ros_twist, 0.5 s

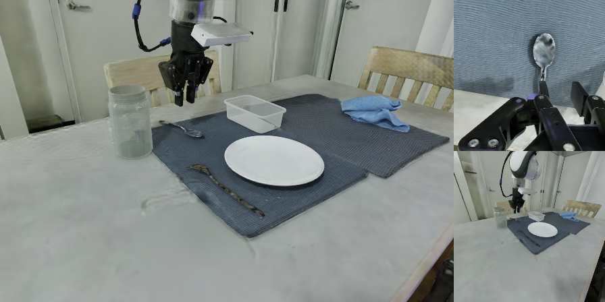R 744 156 95, 11 4 -99, -15 99 2, 32. Camera 180 517 321, 66 -58 -47, -64 -76 4

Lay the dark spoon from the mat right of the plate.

twist: {linear: {x: 0.006, y: -0.002, z: 0.001}, angular: {x: 0.00, y: -0.02, z: 0.00}}
gripper: {position: 0.032}
